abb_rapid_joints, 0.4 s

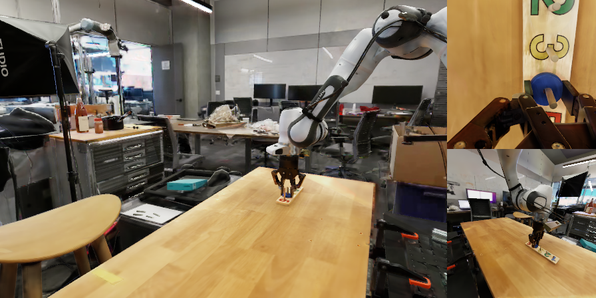R joints -40 38 18 -114 -20 150 -98, 555 -219 26, 0 1 -100, -100 0 0, 38. Camera 238 803 435, 51 -84 -21, -85 -52 0
MoveAbsJ [-39.8,38.4,17.7,-114.2,-20.1,149.9,-97.9], vmax, fine, tool0;
g_MoveTo 37.8;

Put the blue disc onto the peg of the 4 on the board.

MoveAbsJ [-39.4,38.4,17.4,-114.0,-20.1,149.9,-97.8], vmax, fine, tool0;
g_MoveTo 77.6;
